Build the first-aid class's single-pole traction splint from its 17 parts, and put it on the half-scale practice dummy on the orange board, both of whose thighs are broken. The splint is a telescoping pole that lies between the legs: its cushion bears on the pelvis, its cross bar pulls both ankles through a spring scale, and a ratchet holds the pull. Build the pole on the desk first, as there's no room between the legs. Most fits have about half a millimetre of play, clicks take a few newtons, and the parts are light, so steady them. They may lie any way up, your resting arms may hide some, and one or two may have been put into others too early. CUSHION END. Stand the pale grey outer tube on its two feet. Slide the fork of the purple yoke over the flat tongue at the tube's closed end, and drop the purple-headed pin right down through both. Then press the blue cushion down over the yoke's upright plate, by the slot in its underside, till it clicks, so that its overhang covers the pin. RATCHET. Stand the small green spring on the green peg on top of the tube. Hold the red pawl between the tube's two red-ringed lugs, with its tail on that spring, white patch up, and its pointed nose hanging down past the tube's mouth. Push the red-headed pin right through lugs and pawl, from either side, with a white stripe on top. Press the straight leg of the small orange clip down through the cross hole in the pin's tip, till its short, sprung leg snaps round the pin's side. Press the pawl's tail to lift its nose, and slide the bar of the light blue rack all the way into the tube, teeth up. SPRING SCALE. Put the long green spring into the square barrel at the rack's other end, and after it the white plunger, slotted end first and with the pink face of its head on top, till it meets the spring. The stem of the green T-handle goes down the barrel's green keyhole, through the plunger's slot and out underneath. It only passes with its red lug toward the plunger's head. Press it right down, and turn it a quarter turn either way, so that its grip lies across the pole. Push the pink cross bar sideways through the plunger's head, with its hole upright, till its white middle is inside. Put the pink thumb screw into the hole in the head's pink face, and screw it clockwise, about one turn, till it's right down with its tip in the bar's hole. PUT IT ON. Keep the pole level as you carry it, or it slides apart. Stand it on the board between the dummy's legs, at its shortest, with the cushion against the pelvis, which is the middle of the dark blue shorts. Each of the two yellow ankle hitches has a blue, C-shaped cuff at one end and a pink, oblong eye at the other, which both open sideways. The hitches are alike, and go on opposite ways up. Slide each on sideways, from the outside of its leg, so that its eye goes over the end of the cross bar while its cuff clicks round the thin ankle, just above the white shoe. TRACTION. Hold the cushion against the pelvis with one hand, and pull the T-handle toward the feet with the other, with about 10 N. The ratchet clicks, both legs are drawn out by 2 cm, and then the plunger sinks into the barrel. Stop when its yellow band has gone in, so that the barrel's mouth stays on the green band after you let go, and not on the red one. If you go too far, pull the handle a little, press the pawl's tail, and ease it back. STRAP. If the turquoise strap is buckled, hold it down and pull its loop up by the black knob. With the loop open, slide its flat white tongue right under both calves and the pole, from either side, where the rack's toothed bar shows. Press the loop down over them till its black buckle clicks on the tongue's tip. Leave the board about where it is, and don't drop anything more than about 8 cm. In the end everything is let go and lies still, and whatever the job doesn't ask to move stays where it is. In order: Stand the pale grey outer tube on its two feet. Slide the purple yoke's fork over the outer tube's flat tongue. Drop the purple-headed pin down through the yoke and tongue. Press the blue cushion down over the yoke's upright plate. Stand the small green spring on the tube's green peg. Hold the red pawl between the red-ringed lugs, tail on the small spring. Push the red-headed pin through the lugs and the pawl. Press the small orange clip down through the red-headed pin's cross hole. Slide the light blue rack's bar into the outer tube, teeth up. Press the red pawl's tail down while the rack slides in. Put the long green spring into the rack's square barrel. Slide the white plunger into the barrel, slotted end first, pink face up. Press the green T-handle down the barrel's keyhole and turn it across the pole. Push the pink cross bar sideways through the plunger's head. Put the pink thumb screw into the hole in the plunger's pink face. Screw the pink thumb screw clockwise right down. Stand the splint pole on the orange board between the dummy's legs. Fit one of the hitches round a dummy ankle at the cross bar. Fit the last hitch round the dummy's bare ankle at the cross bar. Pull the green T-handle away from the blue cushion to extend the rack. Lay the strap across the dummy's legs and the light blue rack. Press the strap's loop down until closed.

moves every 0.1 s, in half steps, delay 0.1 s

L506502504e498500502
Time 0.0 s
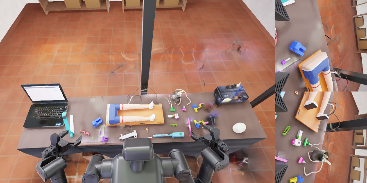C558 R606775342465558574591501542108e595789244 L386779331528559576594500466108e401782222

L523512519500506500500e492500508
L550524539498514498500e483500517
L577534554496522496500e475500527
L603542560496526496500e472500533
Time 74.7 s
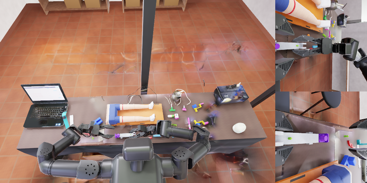C558 R481831339424565497496499600037e610762313 L453804339594535504505500400054e367740274

hold
hold
hold
hold
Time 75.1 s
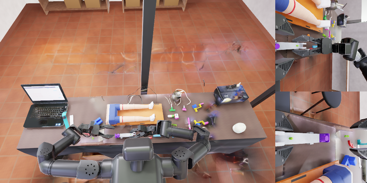C558 R482831339424565497496499600037e611761312 L453804339594535504505500400054e367740274

R514488501
R528476502
R552460505502500500506
R570450508502500500506
R582448510502502500508
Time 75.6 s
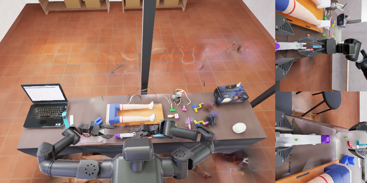C558 R491825339424565497495499600040e617755307 L453804339594535504505500400054e367740274

R584446511502502500506
R586444509500500500505
R584442511
R567430512
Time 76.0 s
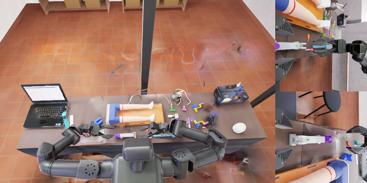C558 R508814340424565496495500600046e626743297 L453804339594535504505500400054e367740274

R554418509
R526444507
R508478508
R498496500
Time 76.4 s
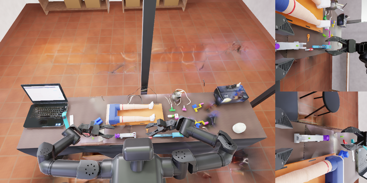C558 R515805341424565497496499600046e630735290 L453804339594535504505500400054e366740273

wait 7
L471510522500490504500e498500492
L390530572499462514500e496500466
L291552615497430522500e495504438
L231558613495414522500e498512426
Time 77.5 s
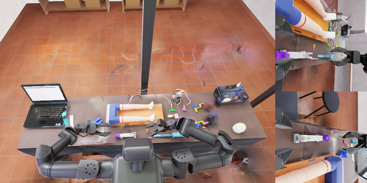C558 R515804341424565497496499600046e630735290 L432809352587542527530501405054e366741268

L240552574493420516500e502520430
L318534536496444508500e505522452
L421514514500476504500e503510480
L484502505
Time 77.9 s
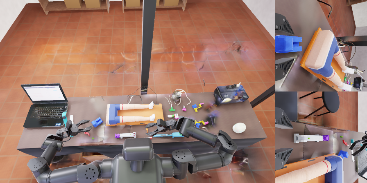C558 R515804341424565497496499600046e630735290 L395816362566549556564501423054e366743258

hold
hold
hold
L498506500e500496508
L496520500e497488526
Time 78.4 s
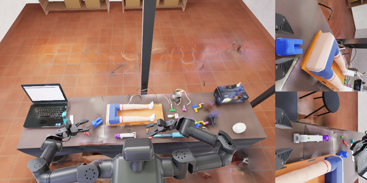C558 R515804341424565497496499600046e630735290 L395816362566549557564502423054e366743259

L498534500e496488540
L500534496e498492534
L500522492e499496514
L498508496
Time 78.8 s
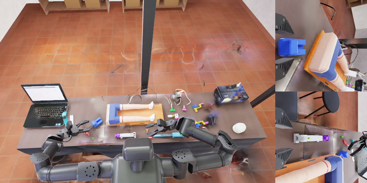C558 R515804341424565497496499600046e630735290 L395821362566549557564501423054e366742264

hold
hold
hold
L508506508498500500510
L515512513498500500510
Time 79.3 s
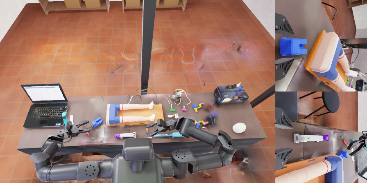C558 R515804341424565497496499600046e630735290 L395821363566549557565501424056e366742265

L521518513498500502508
L518518509
L522516509
L521516511
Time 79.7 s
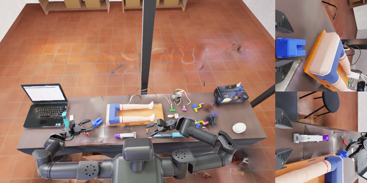C558 R515804341424565497496499600046e630735290 L399824366566550557565502424064e366741269

L518516509
L516516509
L517518511
L518516509
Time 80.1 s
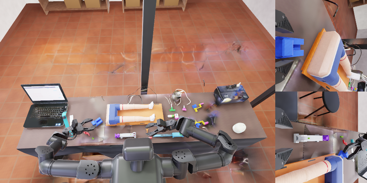C558 R515804341424565497496499600046e630735290 L403827369566550557565501424064e367742274

L518516509
L517516511
L515514511
L516516509
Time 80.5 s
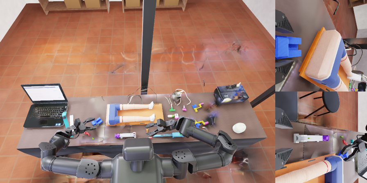C558 R515804341424565497496499600046e630735290 L406829371566550556565501424064e368742279

L517518511
L518516509
L510512507
L506508504
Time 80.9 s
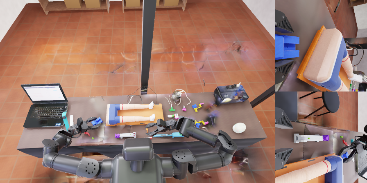C558 R515804341424565497496499600046e630735290 L409832374566550556565501424064e369743283

L504506502
L504504500
L502502500500500500486
L500502500500500500486
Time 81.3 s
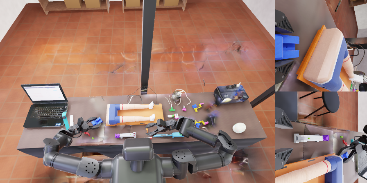C558 R515804341424565497496499600046e630735290 L410832374566550556565501424061e369743284

L500502500500500500489
L500502500500500500495
hold
hold
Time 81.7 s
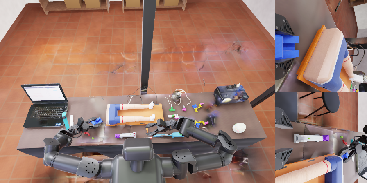C558 R515804341424565497496499600046e630735290 L410832374566550556565501424052e369744284

hold
L500500500500500500489
L500500500500500500489
L500500500500500500490
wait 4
L500494500
L500490500
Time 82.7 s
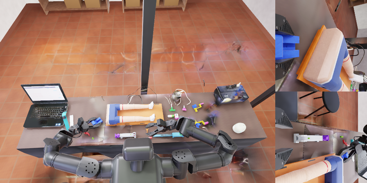C558 R515804341424565497496499600046e630735290 L410832374566550556565501424052e369743282

L490468491
L483450485
L482456491
L492472498
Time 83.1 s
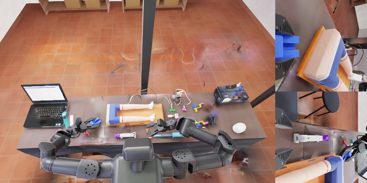C558 R515804341424565497496499600046e630735290 L407826372565550557565501424052e367741276

L494486494
L492490492
L492490494
L494490494
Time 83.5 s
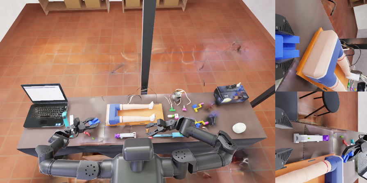C558 R515804341424565497496499600046e630735290 L405825370565550556565501424052e366741273

L494490496
L496492496
L496492496
L498492496
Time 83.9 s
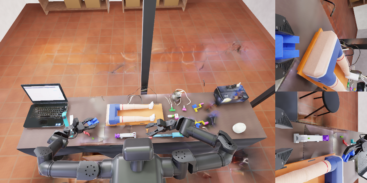C558 R515804341424565497496499600046e630735290 L404824369565550556565501424052e366741271

L498492498
L498494498
L498494496
L496494496
